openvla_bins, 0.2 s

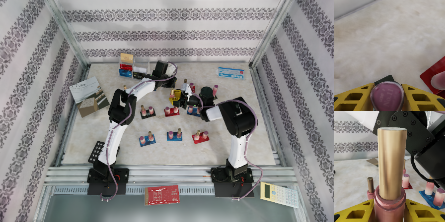R 24 -74 960, -97 -19 13, 22 -85 48, 24. L 31 -201 1136, 47 -20 86, 80 51 -32, 24. Camera 957, -2 -50 -87

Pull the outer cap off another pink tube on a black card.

128 128 128 128 128 128 0 127 141 141 124 127 132 0
